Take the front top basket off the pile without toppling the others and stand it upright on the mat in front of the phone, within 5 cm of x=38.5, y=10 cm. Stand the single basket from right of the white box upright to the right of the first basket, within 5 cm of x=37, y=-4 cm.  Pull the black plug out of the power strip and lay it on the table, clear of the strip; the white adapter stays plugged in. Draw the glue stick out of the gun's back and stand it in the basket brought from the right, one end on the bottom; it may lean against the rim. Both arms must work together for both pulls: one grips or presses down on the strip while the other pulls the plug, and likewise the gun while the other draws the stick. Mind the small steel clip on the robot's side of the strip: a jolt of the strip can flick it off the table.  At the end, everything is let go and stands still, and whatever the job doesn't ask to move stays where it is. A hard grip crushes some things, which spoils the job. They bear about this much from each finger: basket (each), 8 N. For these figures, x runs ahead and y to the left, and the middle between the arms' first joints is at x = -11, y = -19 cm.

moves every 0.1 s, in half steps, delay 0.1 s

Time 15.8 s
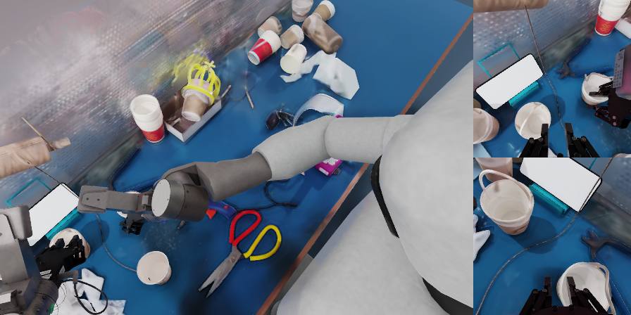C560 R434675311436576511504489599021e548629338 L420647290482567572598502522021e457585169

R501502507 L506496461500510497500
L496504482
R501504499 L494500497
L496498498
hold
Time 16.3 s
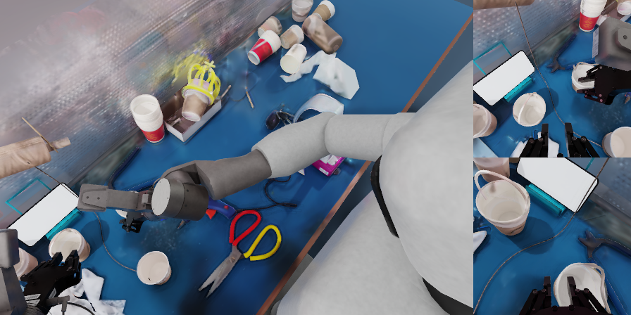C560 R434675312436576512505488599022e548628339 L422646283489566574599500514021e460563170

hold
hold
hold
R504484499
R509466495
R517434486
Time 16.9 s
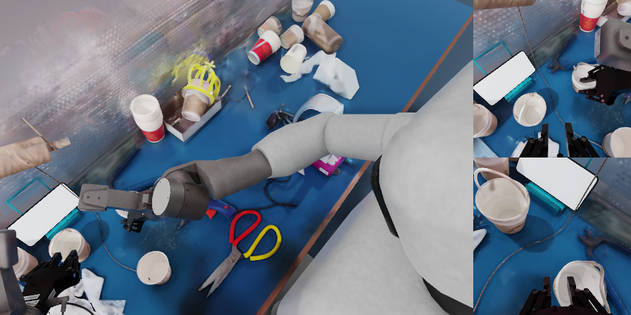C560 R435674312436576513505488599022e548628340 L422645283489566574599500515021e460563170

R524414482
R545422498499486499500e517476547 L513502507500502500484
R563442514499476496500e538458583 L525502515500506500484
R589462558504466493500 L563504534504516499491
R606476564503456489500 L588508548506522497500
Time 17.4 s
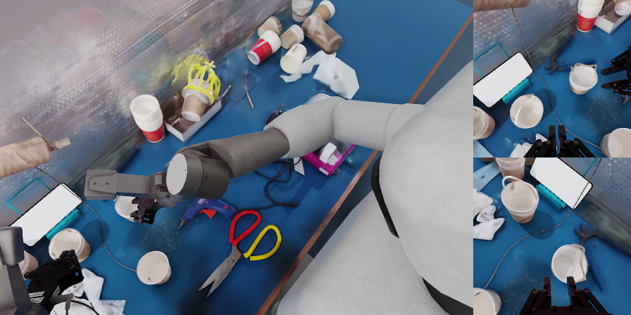C560 R447659312438579503492490599022e554623349 L425646285491566575599501512003e459566170

R616484580505456487521 L609510559507526496500
R616482580505454487521e617364604 L616506563509528497500
R621482583505454487514e617350582 L620506565510530496500
R627482589506452486500e622360555 L619504566511528495500
R633484589509446486500e620384529 L616498569511528495500
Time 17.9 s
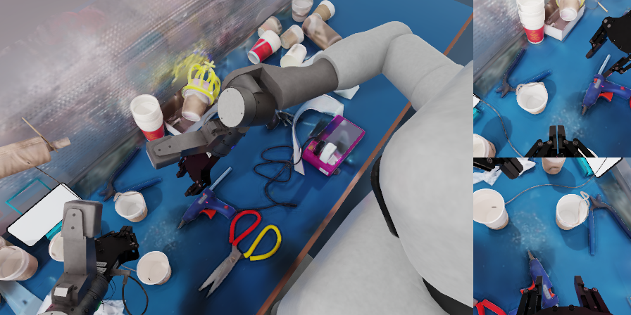C560 R472657324449584481456493589042e577601372 L448649297507563577600500490002e457586169

R635488586509442486500e610412511 L620498568510528496500
R634492579510440487500e598438498 L619500569510528496500
R624498575513442490500 L622504566509528495500e507602571
R606502562514446492500 L617506565507526496500e510594577
R597504551514444495500 L615510565507526496500
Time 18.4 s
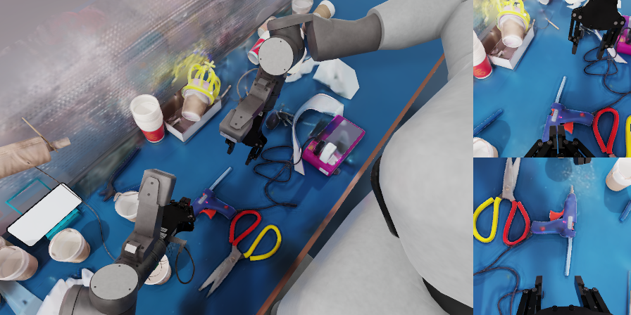C560 R504655341473590466416495554043e601582375 L476651313527557577594500467002e459617181

R590504544514442497500 L613514563507524496500
R588508540514444497500 L612518565507522496500
R584510536516444499500 L613520563506522497500
R580510531517444500500 L613522563504520496500
R577510526516442502500 L612524565504518496500e539552587
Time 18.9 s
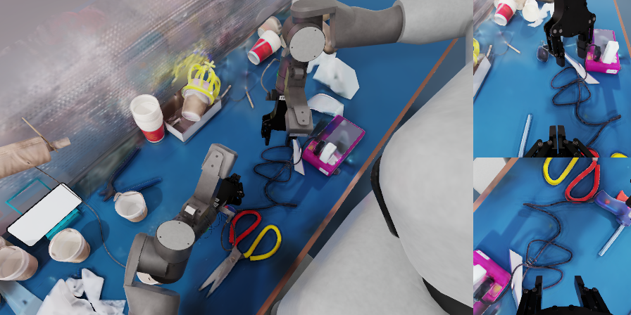C560 R528657352493595470400494503043e612580372 L503655329543552574586500449002e461633202

R576512524516442502500 L609528564504518496500e546548586
R575514523516442502500 L610530563503516494500
R575512520516442502500 L608534563504514496500
R572512520516444502500 L602530560503512497500
R569512520516444502500 L595532556503512497500
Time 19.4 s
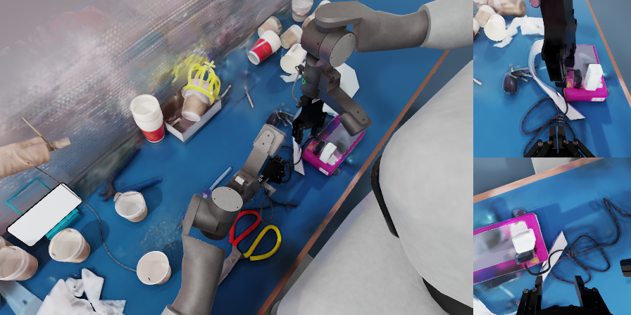C560 R550662360506599485416496445043e624579367 L533663347556547568577500437002e472643224

R551508512513458502500 L567520541503508497500
R534504506507474502500 L542516526500506500500
R516502502503488500500 L518506513
L507500504e511506503
Le511506497
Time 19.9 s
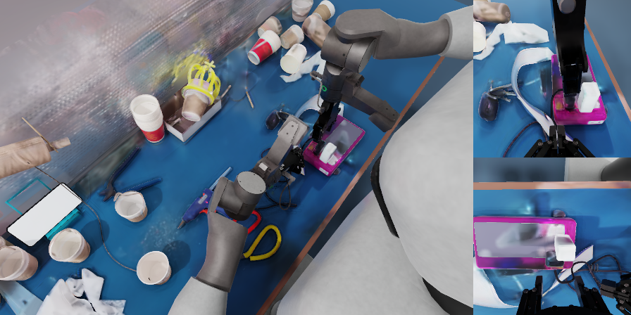C560 R560663363508600494434501425043e631581362 L545667354560546565574501432002e478645235

hold
hold
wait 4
R503508500 L510510507
R503516500 L517518514
R507530496 L531534526
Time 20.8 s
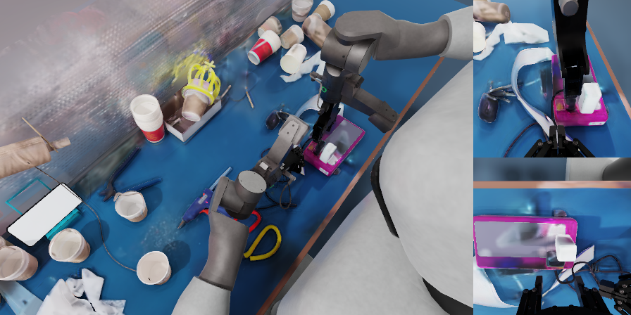C560 R560664363508600495434501425043e631581362 L545668355560546566574500433002e479646235

R511542497 L539546535
R513544496 L535546530
R510540496 L526540522
R506534497 L514530512
R504530499 L508524503
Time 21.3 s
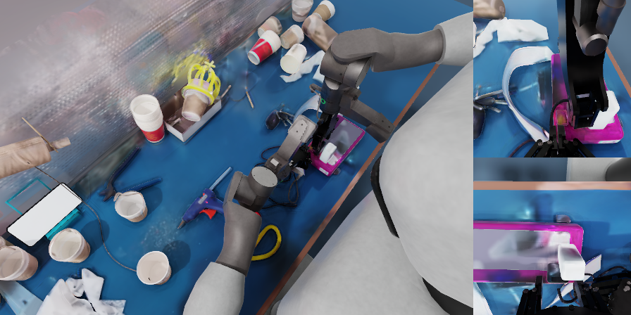C560 R561673362507600495435501424043e631582363 L552677362560546566574500432002e486646242

R504524499 L503520500
R504520499 L501516501e490494507
R503512500499502501460 L500514497e489494505
R501504501499502501460 L496514496
R501500501500502500470 L494514494
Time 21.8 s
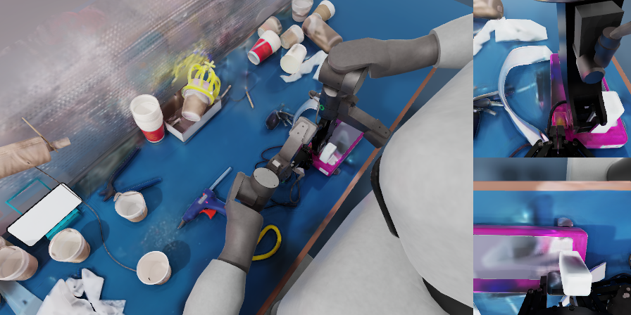C560 R562678362507600495434501424031e630582363 L554679363560545566574500432001e486646243

R501500501500502500470 L494514494
R501500501500502500470 L494514494
L494514494
L494514494
L494514494
L494514494
L494514494
L494514494
L494514494
L494514494
R497498503 L494514494
R494496503 L494514494
R494490503 L494514494
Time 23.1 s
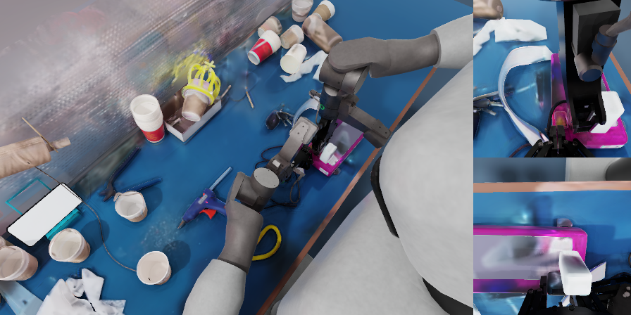C560 R562678362507600494433500425031e630582363 L554679363561545566574500432001e486646243

R494482503 L494514494
R493470504 L494514494
R493462504 L494514494
R492466500 L494514494
R493472498 L494514494
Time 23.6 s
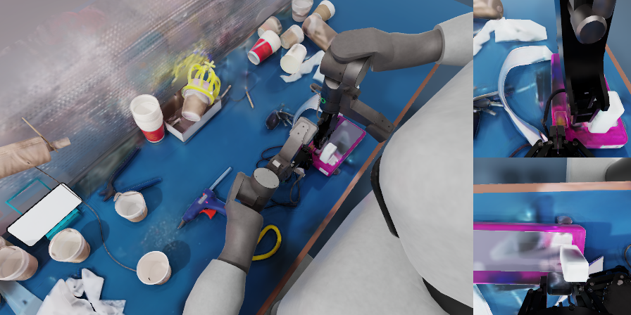C560 R562673363508600494433501426031e631582363 L554679363560545566574500432001e486646243

R494484497 L494514494
R493492498 L494514494
R494496497 L494514494
R494496497 L494514494
R494496497 L494514494
R494498497 L494514494
R496498496 L494514494
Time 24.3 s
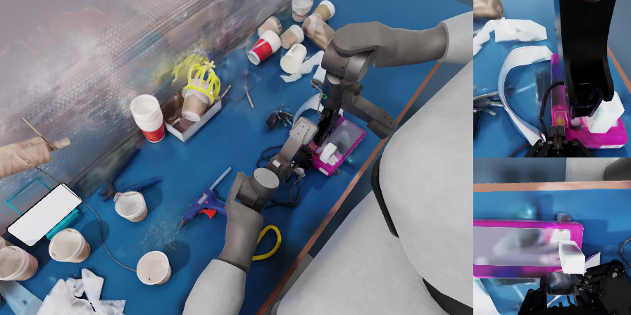C560 R561670363507600495433501426031e632582362 L554679363560545566574500432001e486646243

L494514494
L494514494
L494514494
L494514494
L492498491
L488484487
R490500490500502500490 L469460477
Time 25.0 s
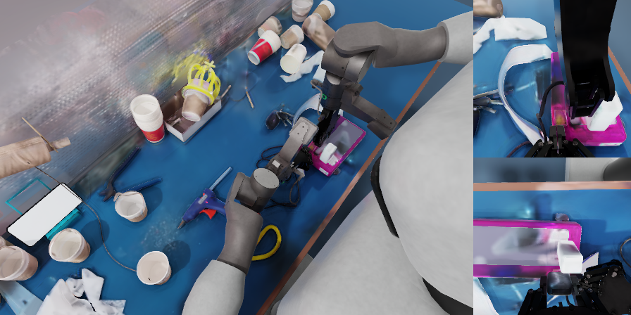C560 R561670362507600495434501425031e631582362 L553679362560546565574500432001e484646242

R482500478500506500490 L454436469500500500500
R467500457499510499490 L422448459499496501500
R456502440499514499490 L401470448497496506500
R460514427499514499490 L387488440496494507500
R469526422499516499490 L387484440497494506500
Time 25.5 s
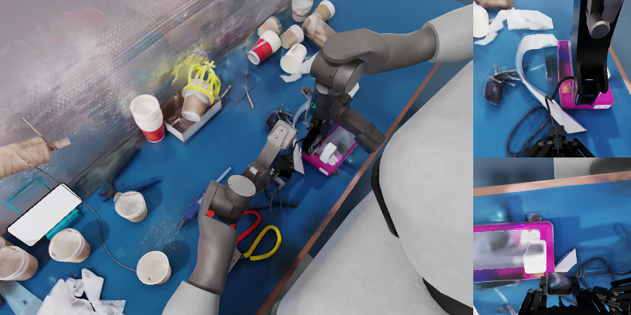C560 R554669355506600494427500432031e626581366 L539672352558550564575499434001e475644233

R485544423499516499490 L385486438494494506500
R497554428499514499490 L385488438494494506500
R507554444497508497490 L384486440496494507500e468470423
R508550459497504497490e462506515 L385486438496494507500e475468425
R506540477e467502512 L387486437496494507500
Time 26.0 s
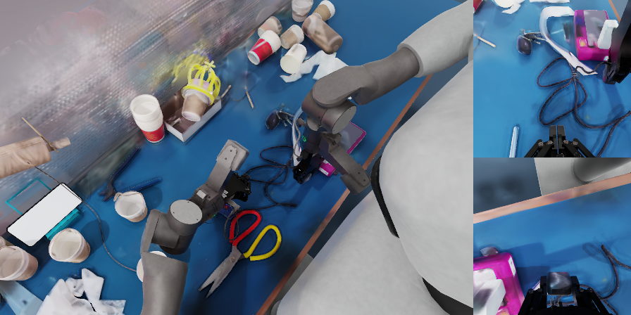C560 R548679339504600493418500442031e615583371 L510670336552557564578499437001e462637214

R504530493 L387488437496494507500
R500516500501500499516 L391488441496494507500
R504510499500500497516 L398490446494494506500
R504504502500500497514 L427492462497496503500e495476463
R504504502 L450494476498498504500e500488477
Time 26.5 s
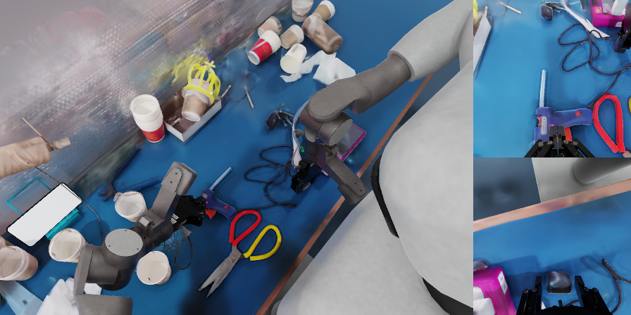C560 R548685336505600493418500443044e610583373 L481668320546563563581499441001e456625197

R504504502 L480496488
R504504502 L493496498
hold
L501496501
L501496501
L501496501
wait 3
R500484500 L504504504
R500468500 L508510509
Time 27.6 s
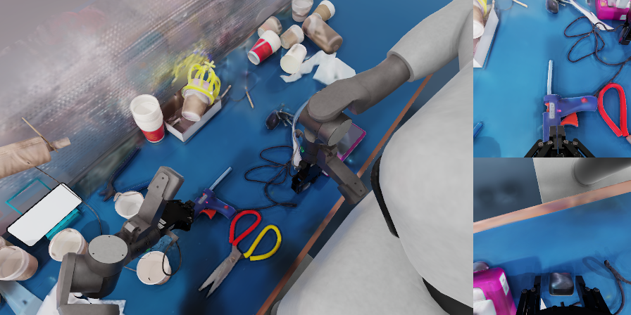C560 R549685336507600493418501443046e610583373 L477668318545564563581500442001e456624195

R484444501497506503500 L517524517501496499500
R474430505493512504500 L521534524
R449450516484528504500 L526542525
R430476523476542504500 L525542526499496499500
R420494532474550502478 L521538522
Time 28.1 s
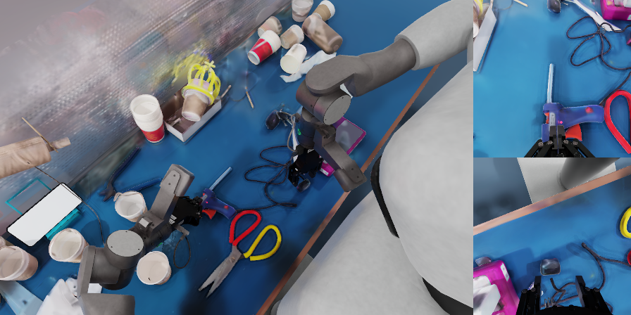C560 R546674335506599484412497452046e613580372 L480673322544563564582501443001e458628198

R422498531472550502478 L518534516
R423502527470550501486 L510526510
R423502527470550501500 L507522507
R425502525470550501500 L504518504
R425502525472552499500 L501516501
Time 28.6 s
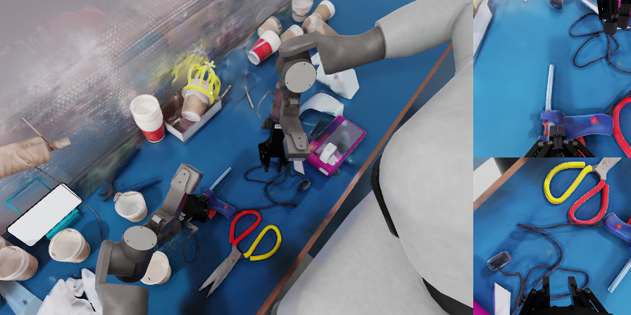C560 R526673341491591458401489498024e606582374 L484680326543563565583500444001e460632202

R425504525472550499500 L500514500
R425502525470550501500 L500514500
R426504524470550501500 L500514497
R429504524472548502500 L502514496
R447504517479534501500 L500514494
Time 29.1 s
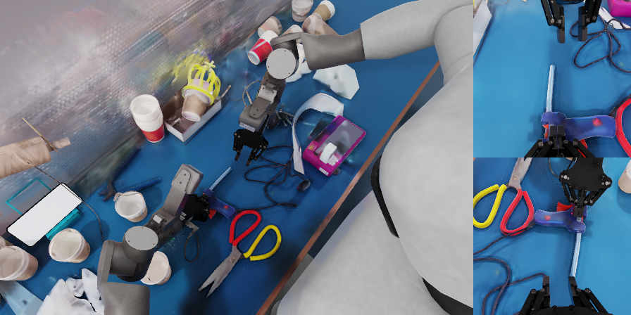C560 R504673348465575444413496549024e600587375 L484681327543562565583501444001e460632203

R466504511486522500500e494526497 L500514494
R482500504494510500500e500520497 L500514494
R493500498 L500514494
L500514494
L500514494
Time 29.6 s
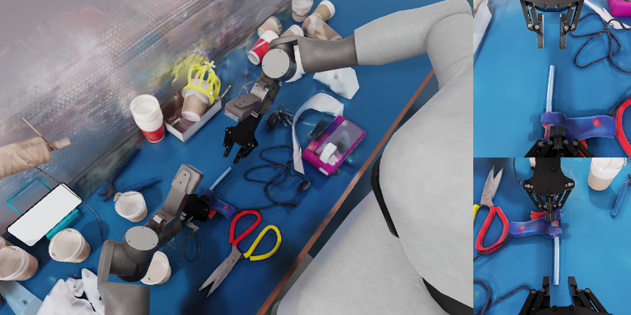C560 R498673350457570443420501561024e599591375 L484681327543562565583501444001e461633203

L500514494
L500514494
L500514494
L500514494
R494510494 L500514494
R489524488 L500514494
R485540481 L500514494
R483552480 L500514494
R489548483 L500514494
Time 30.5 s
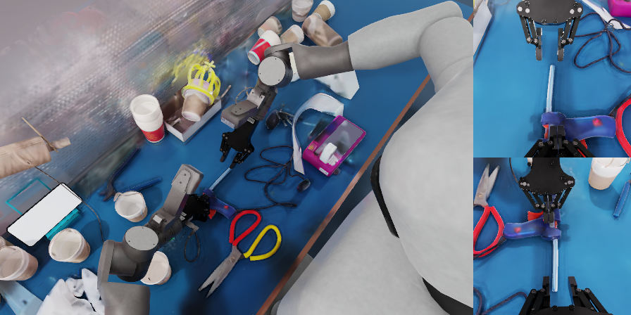C560 R496678348457570444421500561024e596593374 L484681327543562565583501444001e461633203

R493540487 L500514494
R496530493 L500514494
R497524494 L500514494
R499514499500500500476 L500514494
R500506500500500500476e502512496 L500514494
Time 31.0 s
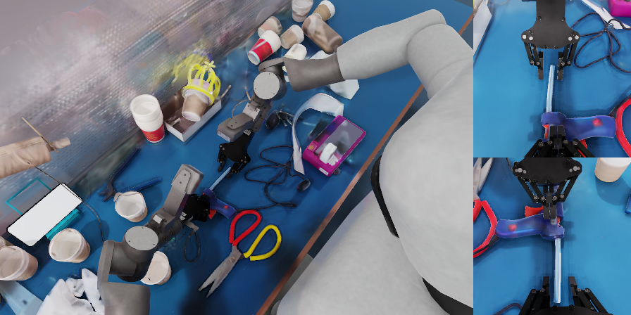C560 R494686345457570443420500561019e591597374 L484681327543562565583501444001e461633203

R500502503500500500488e503510497 L500514494
L500514494
L500512494
L500512494
L500512494
L500512494
L500512494
L500512494
L500512494
L500512494
L500512494
L500512494
R506500506 L500512494
R510500513 L500512494
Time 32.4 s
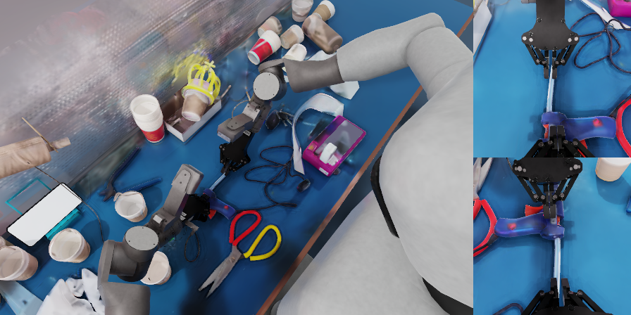C560 R494686345457570443420500560005e592599374 L484681327543562565583501444001e461633203

R517500523 L500512494
R522498529 L500512494
R528498535 L500512494
R529498539 L500512494
R526496536 L500512494
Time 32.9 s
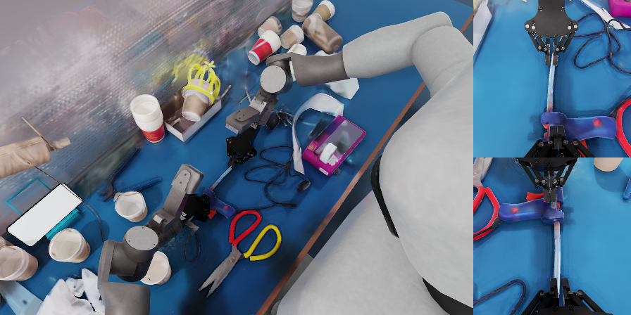C560 R499687352457570443420501560005e595598374 L484681327543562565583501444001e461633203

R522496532 L500512494
R511496517 L500512494
R503498506e506508497 L500512494
R497496497e504508499 L500512494
R499498496 L500512494
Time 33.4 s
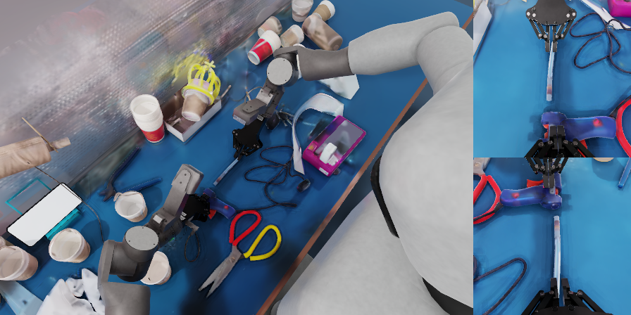C560 R503686357457571444420500561005e597598373 L484681327543562565583501444001e460633203

L500512494
L500512494
L500512494
L500512494
L500512494
L500512494
L500512494
L500512494
R499484499503496500496 L497498491
R496468496506492503496 L493484487
R483426491515482510496 L477452473499498501540
R476398484525472515496 L461422462503496500540
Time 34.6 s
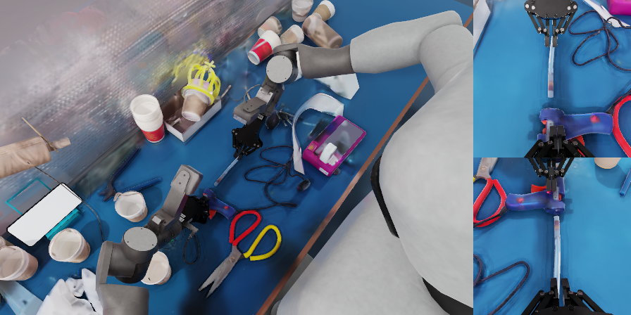C560 R503682356459572443418498556005e598596374 L483680325543564564583499445007e460631200

R455392474538458522496 L439428439504494499532
R447406465545450526496e480478505 L427448421503490500512
R441424456545446526496e466488505 L417460411503488500500
R440436452543446525496 L418460409506488500500e513430410
R440444452543446525496 L416466406503488500500e516420418
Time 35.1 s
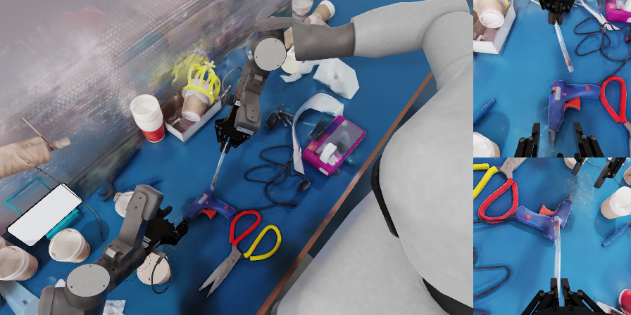C560 R493661348465583456406468514005e595589375 L467665308539560569587500451044e458615183

R440442452545444526496 L420466408501490499500
R442446454545446526496 L417466408501490501500
R440450452545446526496 L414470405501488501500
R439456451543446525496 L421476409499488501500
R437462449545446524496e435490490 L428484411496492501500
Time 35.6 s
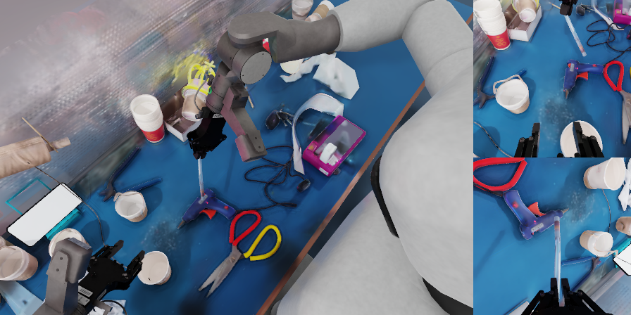C560 R479650338463590475423455454005e581583375 L447654286533555577592501460044e458585169

R439468448545446524496e435496487 L450496431494494500500e498402530
R440474444543446525496 L463494455497494500500e505456509
R440480444543446525496 L483494483
R440482444543446522496 L493496496
R440488444543446522496 L499496501
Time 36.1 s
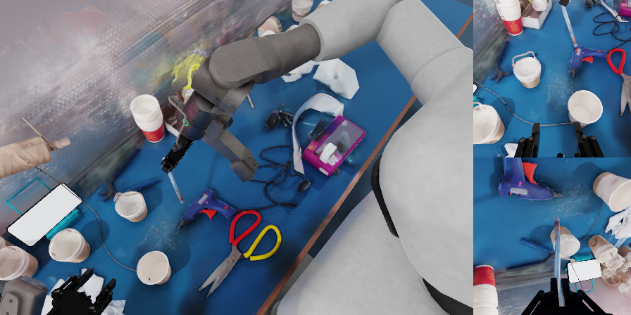C560 R465644328452587491461470413005e567581372 L438652274530556577593500464044e456562174

R437492446545446524496e441510473 L499496501
R439498448545448524496e443516472 L499496501
R438502441541448522496 L499496501e504510490
R443506444541450519496 Le504512490
R444506451541452519496 L500498503
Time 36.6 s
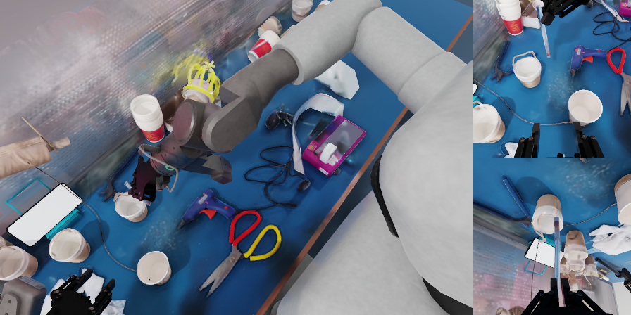C560 R447642313435576498516510402005e552581365 L438652274530556577593500464044e457562173

R461502465529466513496
R476502481518480507496
R487500493510492504496e492502494
R494500500e497506497
hold
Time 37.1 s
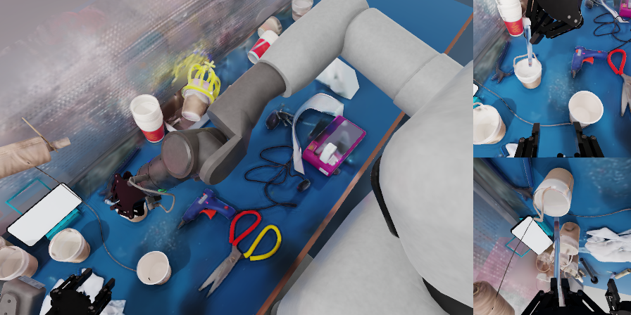C560 R440642307429570497534531411005e545579361 L438652274530556577593500464044e457563173

hold
hold
R499516501
R498530504
R501554507
R500564508
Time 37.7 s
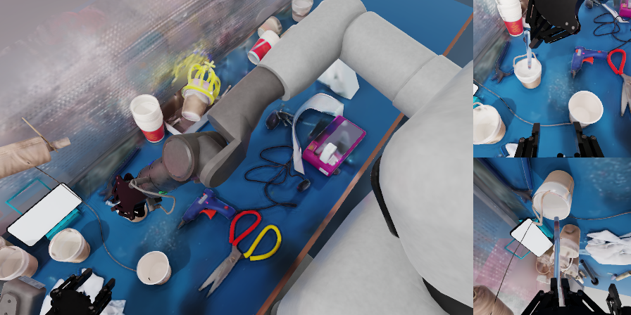C560 R439645308428570497534532411005e545581361 L438652274530556577593500464044e457563172

R501564507
R501556507
R501546504
R501540504
R500532503
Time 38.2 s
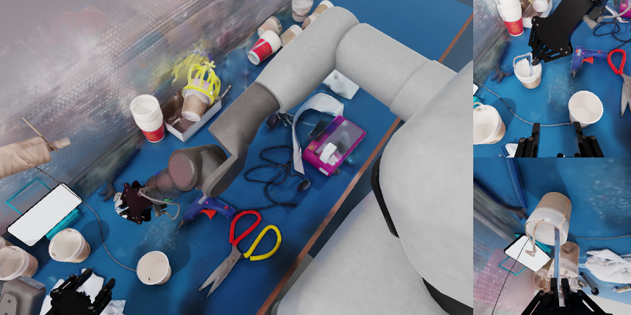C560 R439658309429570497534531411005e544587360 L438652274530556577593500464044e457563172

R501528504
R501516501e503516500
R501508501e504512502
hold
hold
